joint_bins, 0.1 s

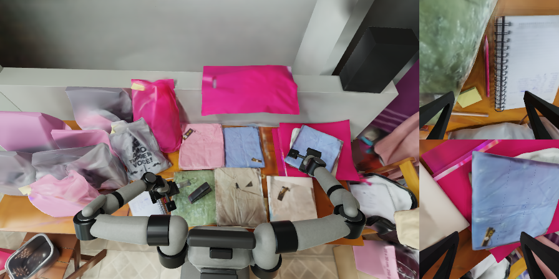R joints -71 72 -81 -90 16 28 -31, 460 -449 152, 39 -18 -90, 82 -37 43, 78. L joints -67 84 -88 -122 -37 -21 -62, 260 278 90, -7 13 -99, -49 86 15, 89. Camera -100 22 1246, 52 3 -85, 5 -100 -1

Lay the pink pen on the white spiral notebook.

128 128 128 128 128 128 128 228 129 126 128 130 127 129 129 205
